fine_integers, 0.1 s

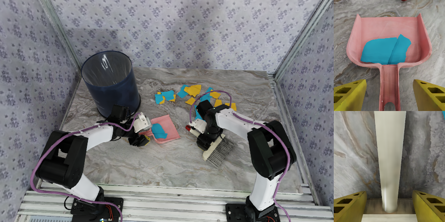R 296 -149 19, 0 -1 -100, 78 -62 1, 60. L 312 145 42, 28 -62 -73, -90 -43 2, 60. Camera -105 16 884, 55 3 -84, 5 -100 -1
29641,-14925,1930,28199,13616,-38,5959,31250,14475,4152,22068,-13753,8481,5976

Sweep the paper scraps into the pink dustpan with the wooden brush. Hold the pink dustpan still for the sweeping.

29662,-14865,2917,28275,13644,-87,6082,31284,14555,5459,21985,-13846,8592,6038
